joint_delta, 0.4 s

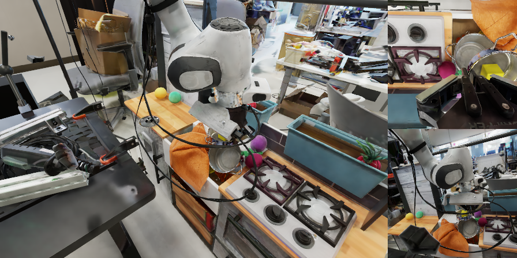R joints -27 47 4 -106 16 166 -42, 625 -260 241, 25 1 -97, -5 100 0, 10. Camera 238 -545 633, 50 63 -60, 79 -62 1

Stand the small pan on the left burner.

R493571464629508451559491
